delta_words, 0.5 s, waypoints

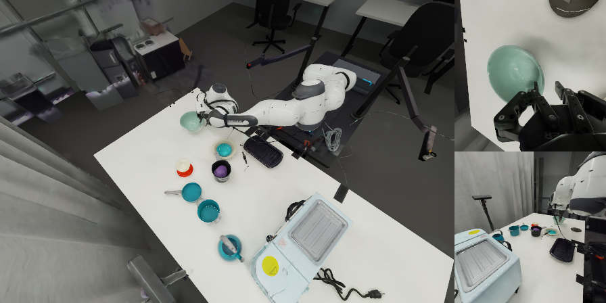R -161 887 772, -34 93 16, 84 38 -40, 40. Camera 990, -1 85 53, 100 1 0

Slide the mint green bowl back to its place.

R left 14 down 19 away 4 tipaway 1 tipleft 1 close 1
